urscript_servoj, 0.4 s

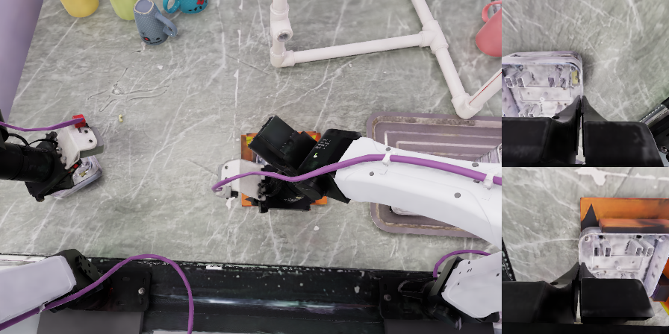R joints 55 97 56 -32 -13 -37, 169 -35 35, -2 36 -93, 100 5 0, 2. L joints 29 78 42 -52 21 85, 196 377 47, 21 -30 -93, -83 -55 -1, 2. Camera -2 7 706, 34 3 -94, 3 -100 -2
servoj([0.9607, 1.6904, 0.9718, -0.5672, -0.2245, -0.6372]) # right
rq_move(248) # right
servoj([0.5047, 1.3666, 0.7302, -0.9020, 0.3696, 1.4751]) # left
rq_move(248) # left

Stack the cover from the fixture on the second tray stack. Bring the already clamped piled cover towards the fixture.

servoj([1.0030, 1.6829, 1.0875, -0.6969, -0.1996, -0.5899]) # right
rq_move(255) # right
servoj([0.4960, 1.3367, 0.7757, -0.9727, 0.3687, 1.4666]) # left
rq_move(255) # left
